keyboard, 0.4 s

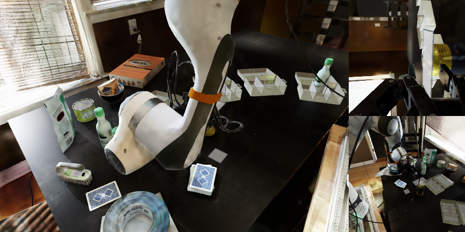R 73 389 573, 61 12 78, -7 99 -10, 40. Camera 546, -2 60 80, 100 3 0

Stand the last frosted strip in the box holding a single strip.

> d2 f1 w2 x40
